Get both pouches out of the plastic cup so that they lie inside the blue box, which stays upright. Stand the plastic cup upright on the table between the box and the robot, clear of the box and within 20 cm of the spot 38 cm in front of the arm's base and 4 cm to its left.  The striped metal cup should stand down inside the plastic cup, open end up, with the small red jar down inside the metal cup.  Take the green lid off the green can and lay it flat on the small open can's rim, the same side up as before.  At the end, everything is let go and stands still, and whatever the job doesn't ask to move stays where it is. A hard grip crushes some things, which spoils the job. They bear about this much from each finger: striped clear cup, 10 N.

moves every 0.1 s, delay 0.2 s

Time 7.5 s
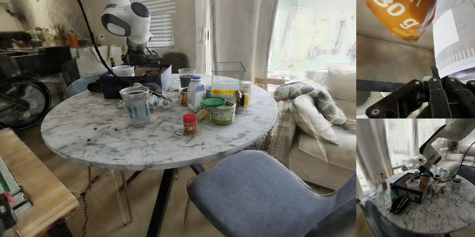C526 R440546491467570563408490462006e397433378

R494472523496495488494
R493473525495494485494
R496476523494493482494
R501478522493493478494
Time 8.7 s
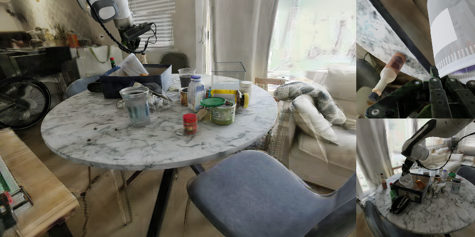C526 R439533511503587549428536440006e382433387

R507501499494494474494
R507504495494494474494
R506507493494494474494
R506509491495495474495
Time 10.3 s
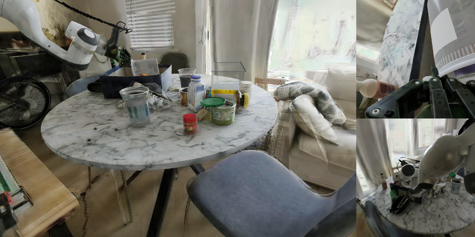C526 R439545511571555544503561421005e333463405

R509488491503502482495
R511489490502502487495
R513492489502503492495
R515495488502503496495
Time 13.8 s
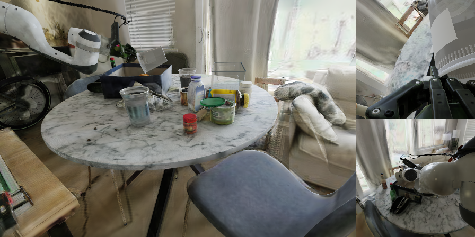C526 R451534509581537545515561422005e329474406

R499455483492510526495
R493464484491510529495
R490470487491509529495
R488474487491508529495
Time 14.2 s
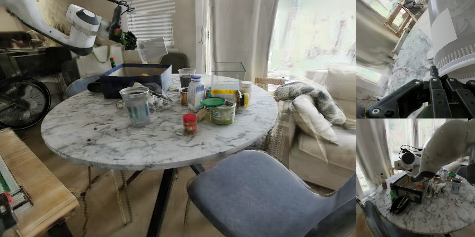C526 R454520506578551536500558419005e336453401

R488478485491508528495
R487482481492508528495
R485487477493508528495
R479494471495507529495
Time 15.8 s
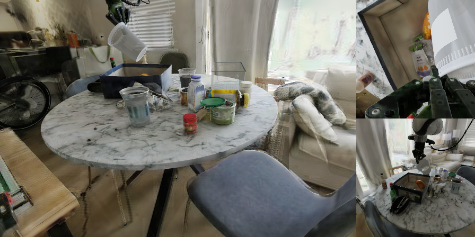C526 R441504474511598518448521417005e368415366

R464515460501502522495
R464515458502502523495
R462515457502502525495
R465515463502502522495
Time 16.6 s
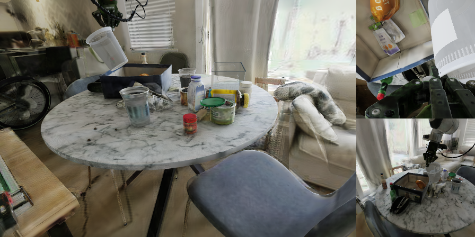C526 R430507453476594522442504419005e373410350

R474538469504502521495
R475543471505502520495
R480549473505502519495
R483553477504502517495
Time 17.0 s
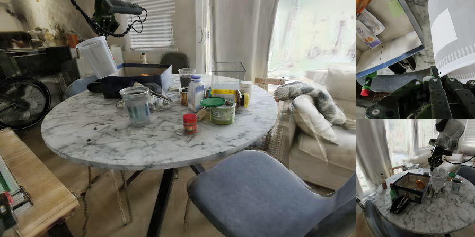C526 R424513444460588526442497419005e374409347

R486556480504502516495
R490548485502502513495
R492546488501503511495
R494541490501503510495
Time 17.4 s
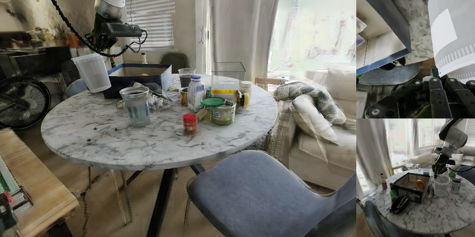C526 R420525438447579532443495418005e375411351

R493537491501503509495
R493533492501502508495
R493529493501502508495
R494523495500503507495
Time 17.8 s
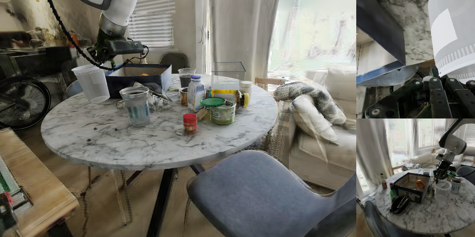C526 R419534435442574534443493418005e377413359

R495521496499503506495
R496519498499503505495
R496518499499503504495
R496518499499503504495
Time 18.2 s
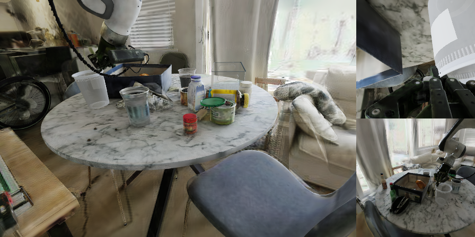C526 R418539434440572534444492418005e378415364

R497519499499503504495
R497518499499503504495
R498515499499503504495
R498513499499503504495
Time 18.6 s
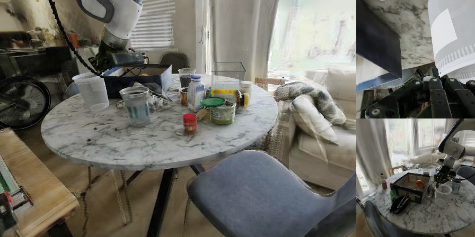C526 R418542434439572534444492418005e378416366

R498510499499503503495
R498509500499503503495
R498508500499503503495
R498508499499503503495
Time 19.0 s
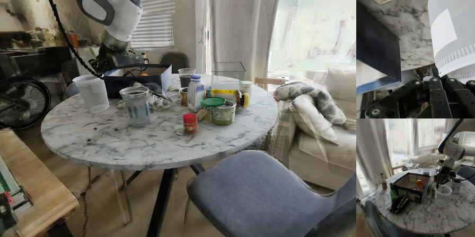C526 R418543433439572534444492418005e379417367

R499507498499502503495
R499504498
hold
R501498501
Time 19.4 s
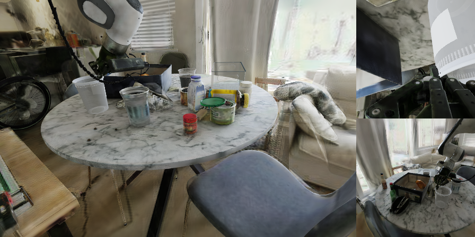C526 R417545433438570535442489419005e379418369

R501498501
R501498501
hold
hold
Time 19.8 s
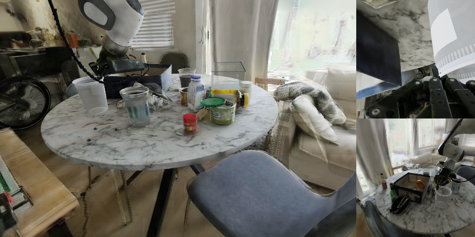C526 R417546433438570535442489419005e379419370

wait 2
R500499500500500500519
R500499500500500500519
R499499500500500500518
R499499499500500500509
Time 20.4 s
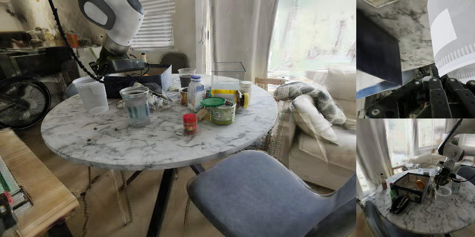C526 R418545433438570535442489419010e379419370

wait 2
R505491496
R511482492
R523469485499501499500
R532457478
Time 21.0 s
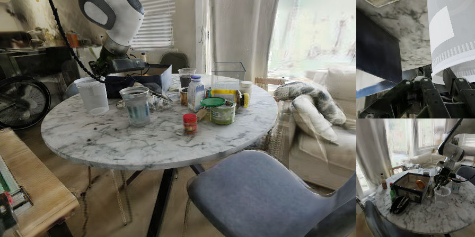C526 R418545433438570536442489419024e380418369

R537461473495507498540
R539469470492512498540
R529481474491512498540
R528491474489515497534
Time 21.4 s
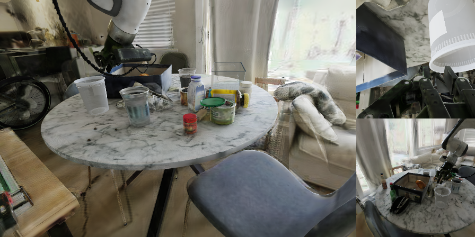C526 R428536428440571537439490422031e381416364

R530498474486517496525
R523502480488514496516
R525502478488515496507
R529503475487517495500
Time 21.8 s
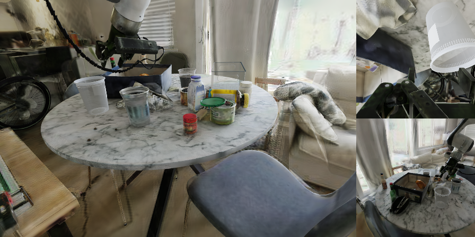C526 R438532421447575539428484432066e381414358

R523503479489514495500
R526501476489516495500
R529501474488518495500
R522501479490515496500
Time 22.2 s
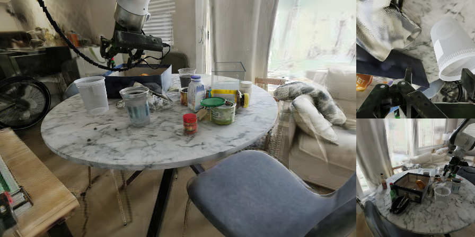C526 R447532416455581538419480445070e382414356

R525501477490516495500
R529502475488518495500
R523502479490514495500
R526501477490516495500
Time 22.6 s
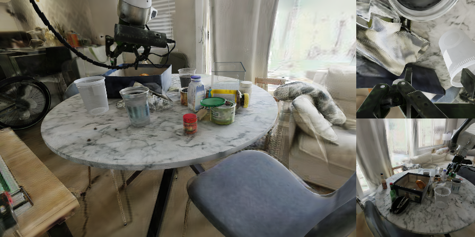C526 R455532410464586536411478461070e382413355

R531501475488518494500
R525500480490514495500
R528499478489515495500
R533499476488518494500
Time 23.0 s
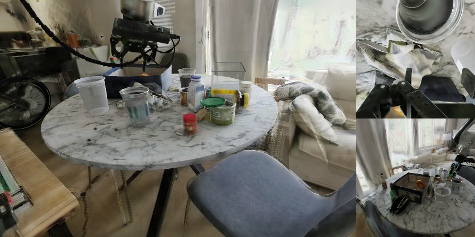C526 R463533403472590533405479478070e382413354

R529499481490514495500
R533499479489516494500
R538501476487517494500
R533502479488514494500
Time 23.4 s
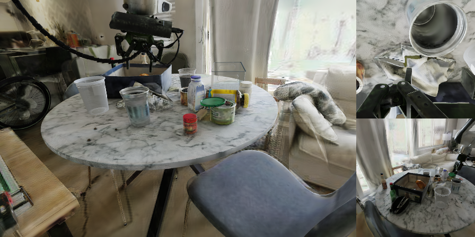C526 R470533397479593529402480494070e382413353

R536505477487515494500
R540507475485517494500
R536507478486514495500
R538512476486514494500
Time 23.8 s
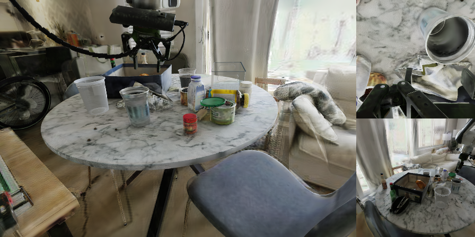C526 R478532391486596524402483510070e384414355

R541516475486514494500
R541518474486514494500
R542524475487513495500
R542530479489512495500
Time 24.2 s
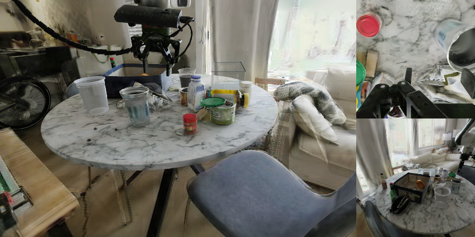C526 R487535384491598516404487525070e387417361

R542535481490512495500
R535530487492509495500
R532530489493508495500
R530528492494506495500
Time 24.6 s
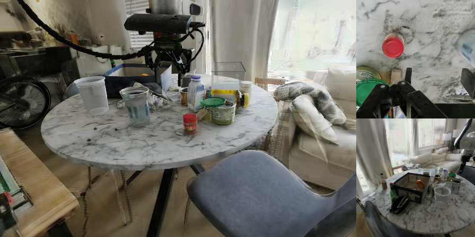C526 R496542377494599508407492537070e392423368

R528526494495506496500
R526524495496505496500
R524521496497504496500
R520516498497503496500
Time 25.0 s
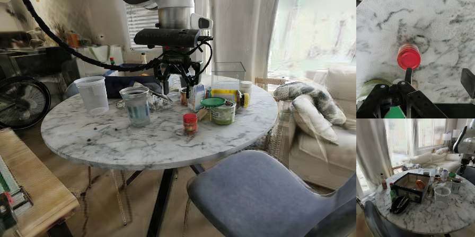C526 R501550373496600504409495542070e398429373

R518513500498503496500
R516510501498503496500
R516510502498503496500
R515510501498503496500
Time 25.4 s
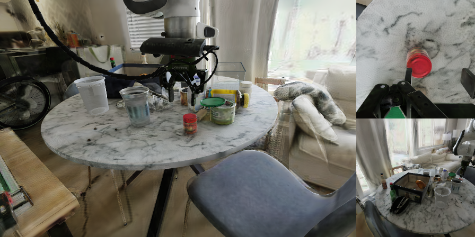C526 R504554370496600502410496544070e401433375

R515511501499503496500
R515511501499502496500
R514508501499502497500
R512506502499501497500
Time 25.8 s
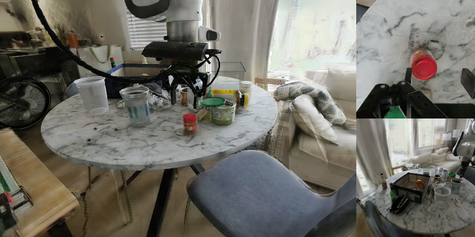C526 R506557370497600501411497545070e403435376

R511504504499501497500
R509503505499501497500
R508503505499501497500
R508503505499501497500
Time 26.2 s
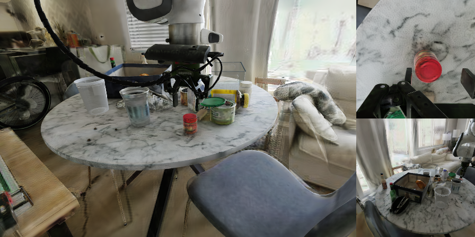C526 R507558369497600501411497546070e404436376

R507503504499501497500
R505502502
R503501500
hold
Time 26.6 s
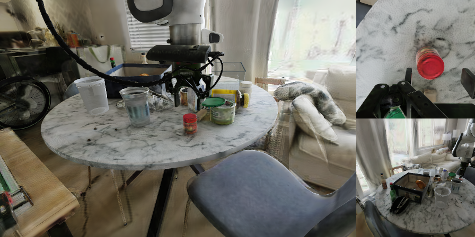C526 R509558370499600500411499546070e404436377

hold
hold
hold
R500504500
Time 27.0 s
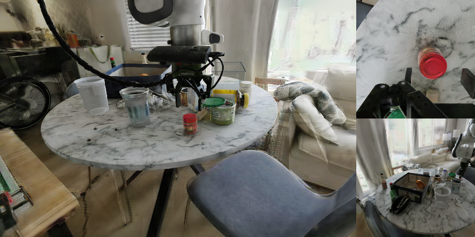C526 R509559370500600500411500547070e405437377

R500509501
R500515501
R500519500
R501520500
R501519499
R502513500
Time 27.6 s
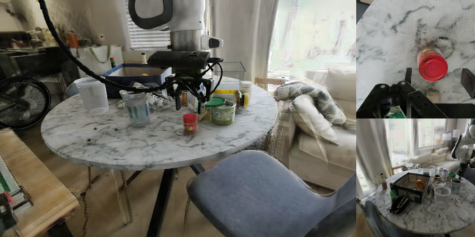C526 R509562371500600500412500547070e405438377

R502507500
R502503500
hold
hold
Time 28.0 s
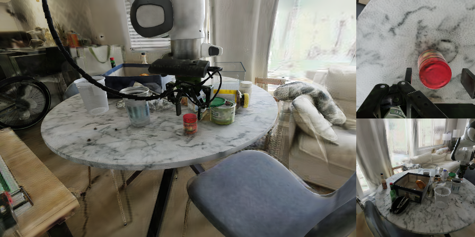C526 R509566371500600499412500548070e407440378

hold
R500500500501499500460
R500500500500499500460
R500499500500499500460
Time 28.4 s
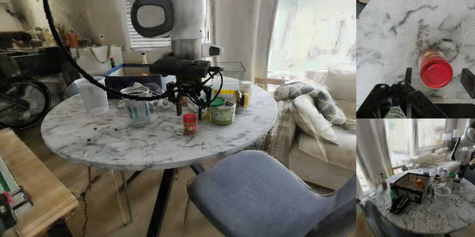C526 R510566371500600500412500547068e407441378

R499499500500500500460
R499489500500500500460
R499479500500500500460
R491460503500500500460
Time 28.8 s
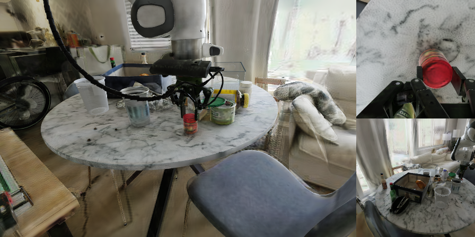C526 R510566371500600500411500547043e407440378

R482443505500500501460
R466431510
R450426515500502503490
R451446511501502504490
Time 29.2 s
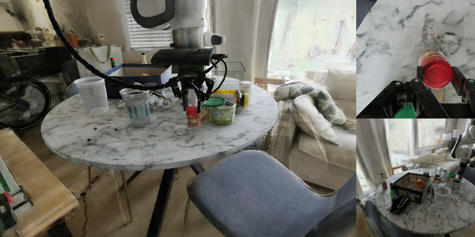C526 R512557372503600500411503545043e404437377

R445450511501503505490
R442451509501503505490
R440456509500507505490
R436463513501510505490
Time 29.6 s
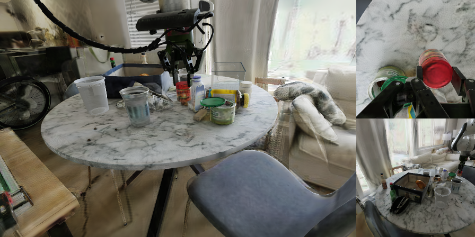C526 R504540377504600500411504545043e393425371

R435472515502512505490
R433486515502516505490
R434496515503519505490
R443504512504517504490
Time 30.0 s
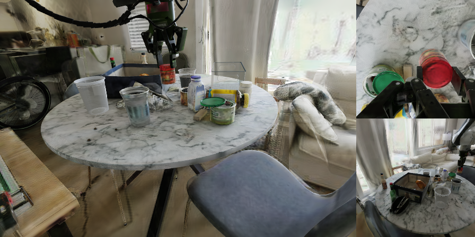C526 R492527381504600498415505553043e382416361

R450509513505516503490
R456510512506514503490
R462510511505513502490
R467508511504511502490
